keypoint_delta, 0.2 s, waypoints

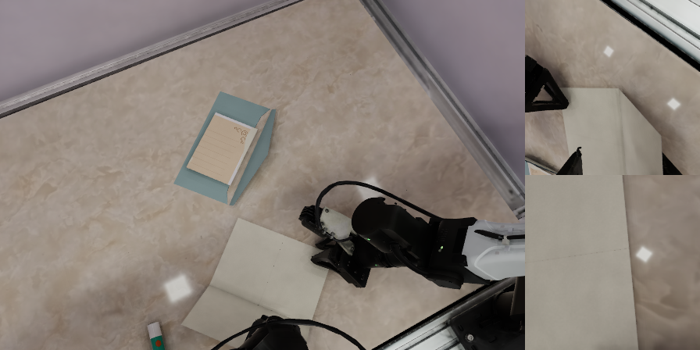R 111 749 146, -65 76 9, 40 24 88, 26. L 39 662 -4, 40 86 30, -40 46 -79, 51. Camera 766, 1 93 36, 100 -1 0

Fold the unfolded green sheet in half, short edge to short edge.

R502501498505506501502503493 L504482547540483501534477488
